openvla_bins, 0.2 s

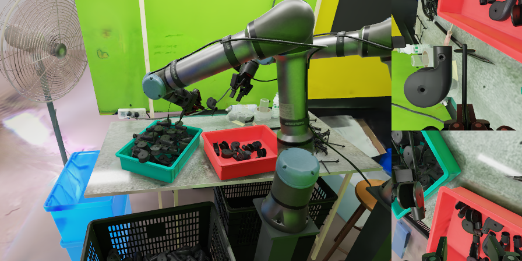R 186 -155 1097, -42 91 6, 68 27 68, 48. L 25 -108 1094, 64 25 73, -46 89 9, 5. Camera 644, 1 -87 -50

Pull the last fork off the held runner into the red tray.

94 111 121 136 121 133 139 128 128 128 128 128 128 1
